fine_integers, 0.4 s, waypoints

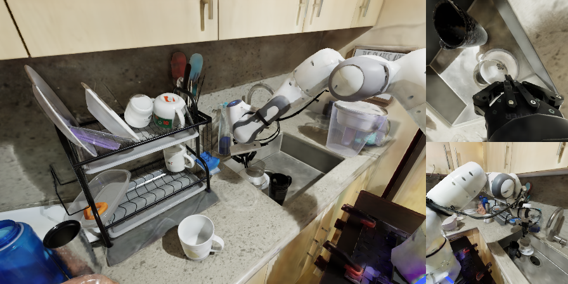R 658 -134 145, -15 -16 -98, 72 66 -22, 5. Camera 223 600 790, 57 -64 -52, -75 -66 -2
65798,-13396,14538,-12311,-27986,3221,473

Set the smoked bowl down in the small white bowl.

66548,-13583,12765,-13024,-27398,2937,38
